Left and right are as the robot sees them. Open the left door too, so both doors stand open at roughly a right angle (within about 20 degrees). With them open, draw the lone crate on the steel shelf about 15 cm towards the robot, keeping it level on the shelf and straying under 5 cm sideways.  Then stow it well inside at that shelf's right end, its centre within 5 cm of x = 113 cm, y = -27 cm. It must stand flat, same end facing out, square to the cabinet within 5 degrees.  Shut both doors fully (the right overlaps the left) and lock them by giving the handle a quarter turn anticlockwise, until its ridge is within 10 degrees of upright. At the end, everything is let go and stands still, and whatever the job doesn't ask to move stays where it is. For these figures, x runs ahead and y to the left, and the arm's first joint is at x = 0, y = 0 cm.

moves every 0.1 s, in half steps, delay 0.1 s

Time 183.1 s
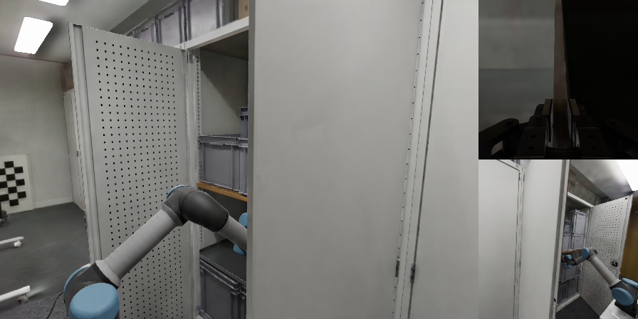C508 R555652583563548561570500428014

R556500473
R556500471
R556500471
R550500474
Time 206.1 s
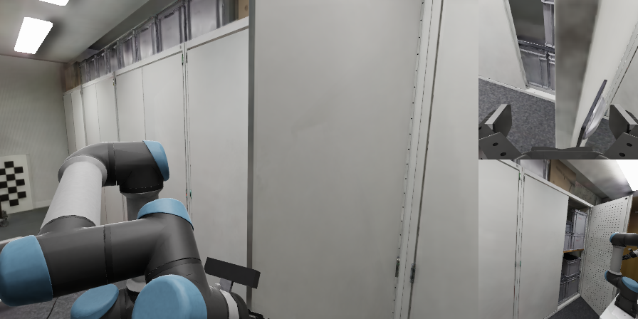C508 R504599365535562571590500456085

R453498569498496502500
R431498610
R413498642496498501500
R403500675494498503500
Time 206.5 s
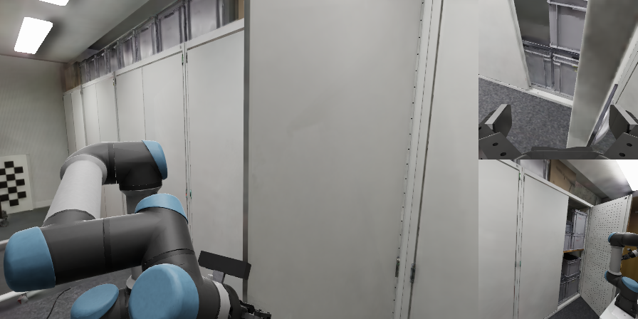C508 R499599372534562571590500457085

R398500698494500503500
R402502715494500503500
R406502724494500503500
R418504729494500503500
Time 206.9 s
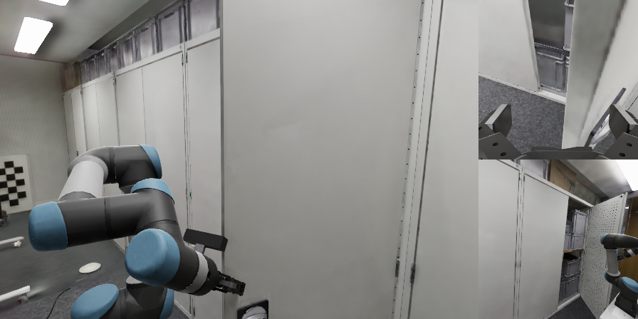C508 R487598394533564569590500457085

R428504731494500503500
R440504726494500503500
R451502722
R462502713498502502500
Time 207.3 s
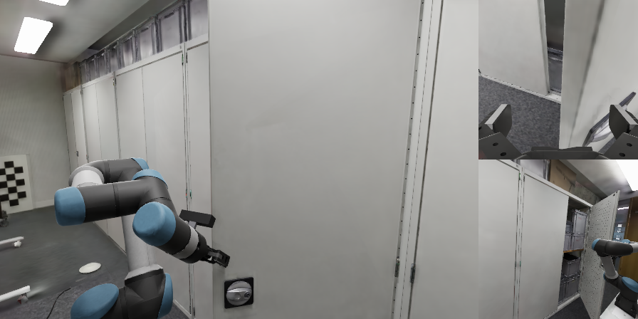C508 R479599422532567567590500457085

R472500704500504500500
R481500691504506497500
R489498682507508495500
R496496671509508495500
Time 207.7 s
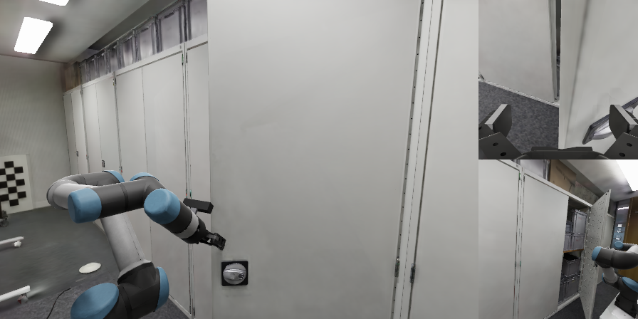C508 R475599446533567566589500455085

R499494661511508493500
R504494654511508493500
R507494648513508494500
R511494647513508494500
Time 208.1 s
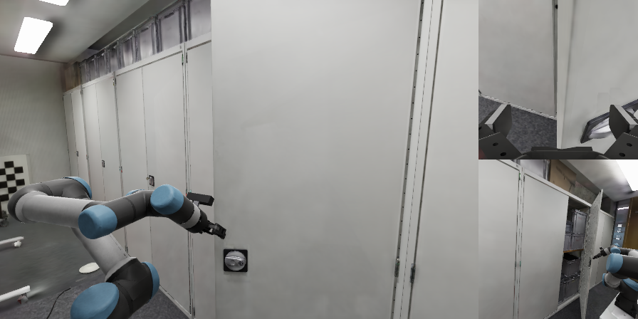C508 R476599465537565567588499452085

R515496647513508494500
R524496658513508494500
R531498667513510494500
R545498685515512492500
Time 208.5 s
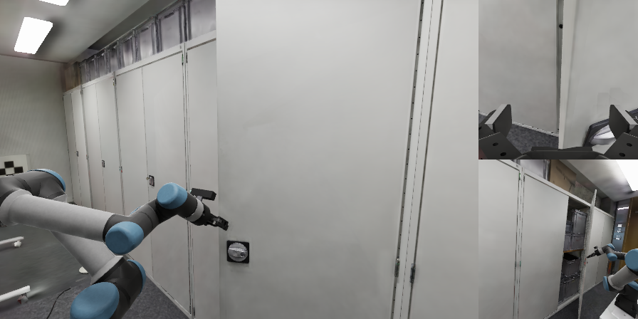C508 R478599483541561568586499449085

R555498701515512492500
R566496706517512490500
R574496707517512490500
R579496700515512490500
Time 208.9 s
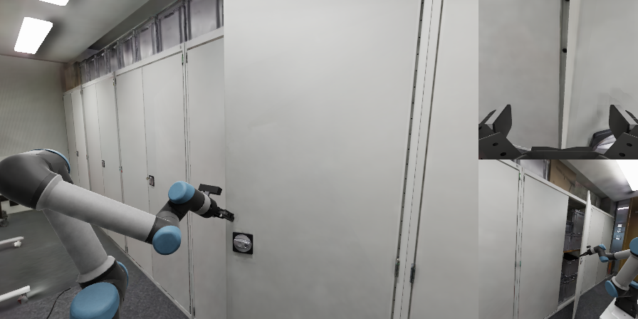C508 R485599505546556569584499445085

R584498690515512490500
R586498677513512490500
R588498665513512490500
R585498652511512491500
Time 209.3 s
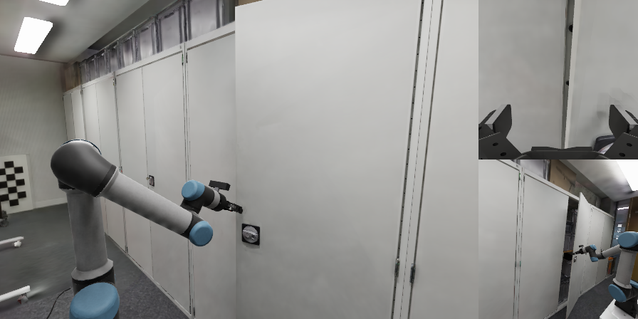C508 R495598527551550570581500441085

R582498642511510491500
R578498631511510493500
R573498622509508493500
R568498610509508493500
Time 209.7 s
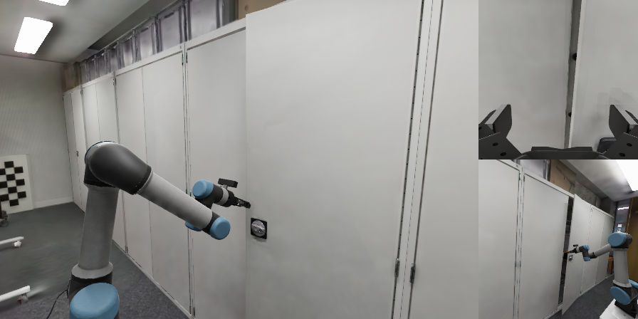C508 R504598545556545570578500438085

R564498599507508493500
R561498587507506495500
R559498576507506495500
R552498565505504495500
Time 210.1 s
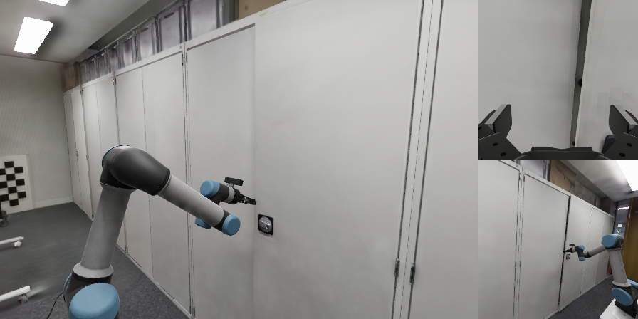C508 R512598557559541570576500435085

R549498555504504497500
R540498546504504497500
R536498537
R527498528
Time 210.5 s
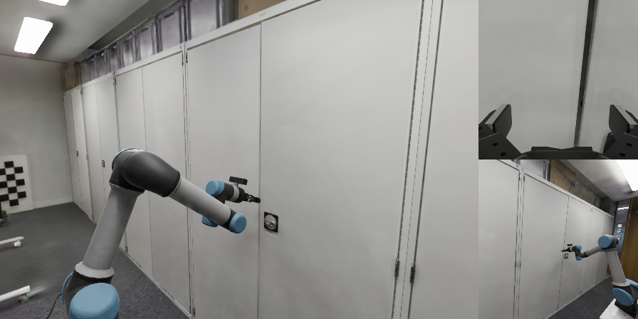C508 R518598563561539569575500434085

R521498521
R514498514
R509498509
R505500507
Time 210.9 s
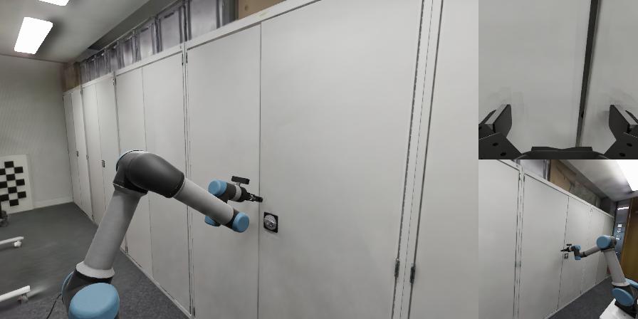C508 R520598566561538569575500434085

R503500504
R504500502
hold
hold
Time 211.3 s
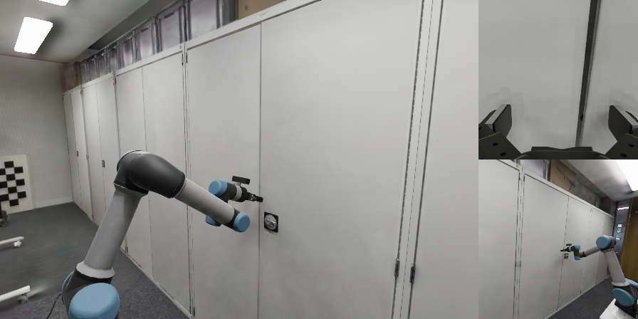C508 R521598566562538569575500433085

hold
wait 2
R493500495504502501463
R490502487510504503463
R476508467521510509463
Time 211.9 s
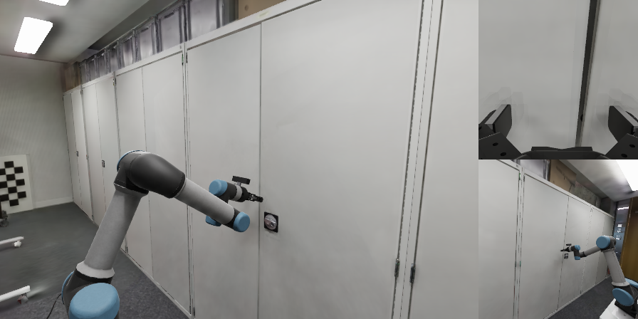C508 R521598566562538569574500433085

R465514445532514514490
R467522431549518527477
R472530420562522536491
R488540422575522546500
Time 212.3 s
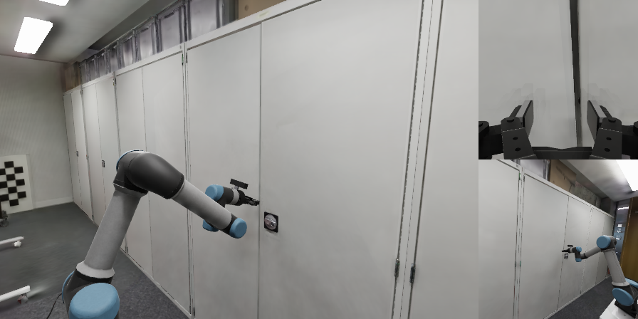C508 R518600562563533570570513430048

R504546426582522555500
R515554431587522560500
R522558436591520564500
R526562437592520566500
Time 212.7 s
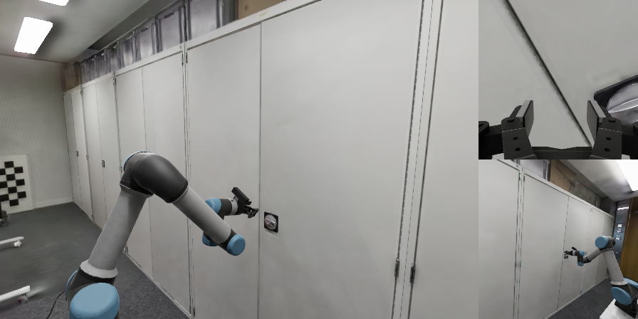C508 R518605553564523573557549434048

R528562437594520567500
R528562437594520567500
R528562439594520567500
R528558443587518562500
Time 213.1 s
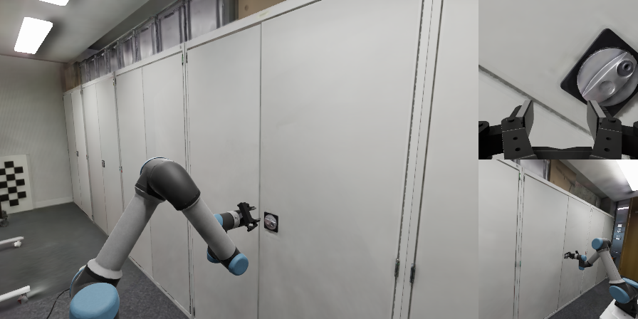C508 R521613546566512574534584457048

R525556447579516557500
R522548454567514547500
R517542460555512539500
R514532468541510529500
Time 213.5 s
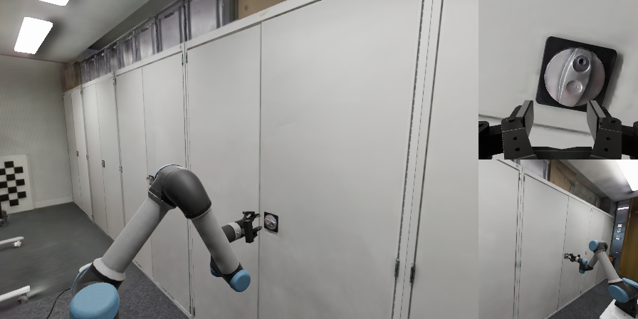C508 R524619540569503572509599487048

R511522475529508522500
R508514483518504514500
R506508489511502507500
R503504490505502505500
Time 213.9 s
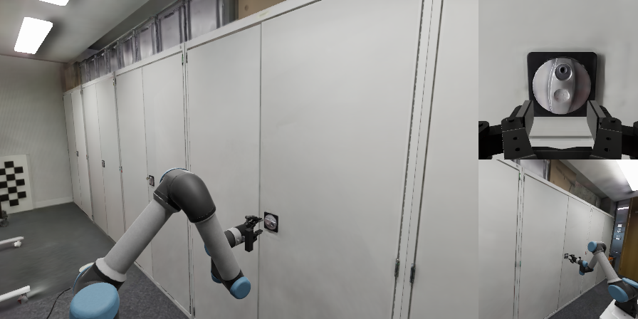C508 R525622538571501570499600501048

R503502494
R501502494
R501502496
hold
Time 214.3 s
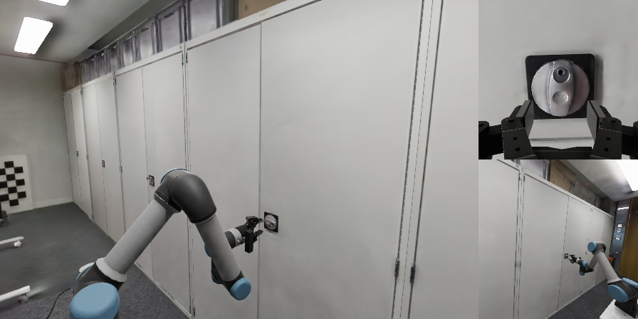C508 R526622537572500570497600502048

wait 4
R509498509
R516498516
R534498533
R546498548
R548500551
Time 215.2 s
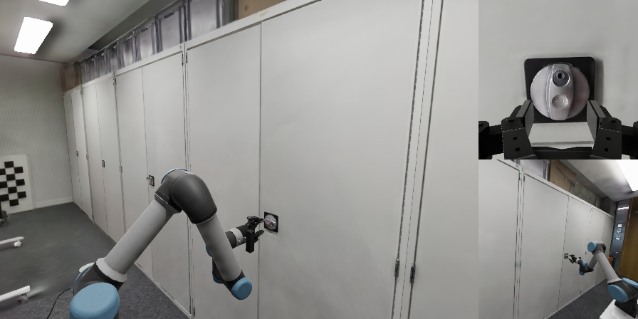C508 R528622538572500569497600502048

R546500548
R535500539
R524500529
R516500520
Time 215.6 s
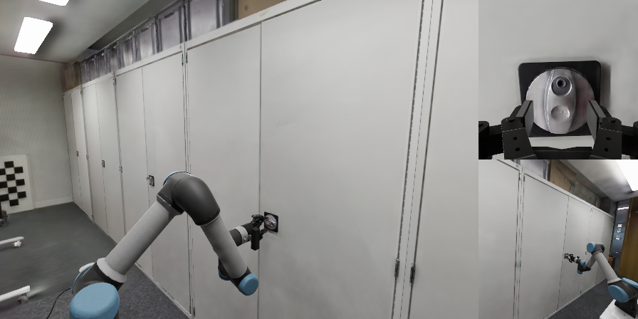C508 R533622543572500569497600502048

R508500513
R503500510
R501500508
R499498506
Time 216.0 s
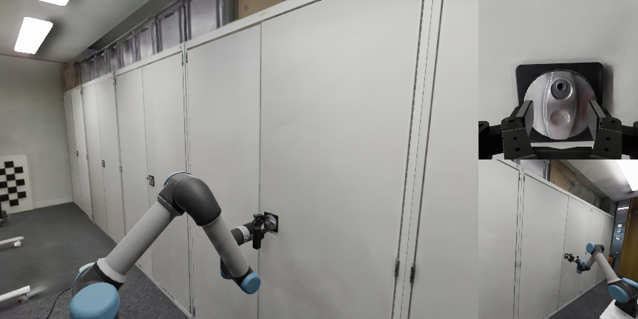C508 R535623545572500569497600502048

R499498504
hold
hold
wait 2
R500500500500500500460
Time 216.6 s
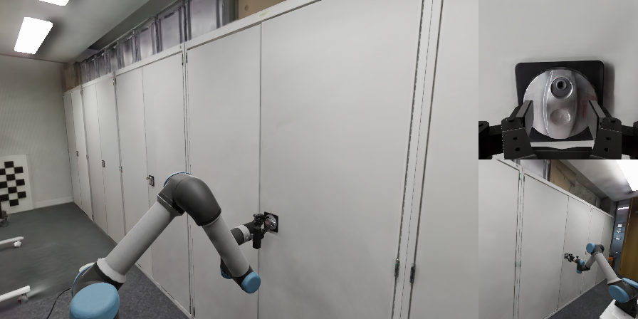C508 R535622545572501570497600502048

R500500500500500500460
R500500500500500500460
hold
R500500500500500500467
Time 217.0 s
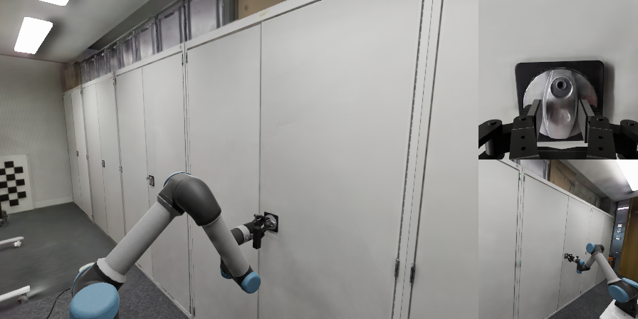C508 R535622545572501570497600502030

R497498496500500500473
R497498496500500500473
R497498496500500500473
R496498498
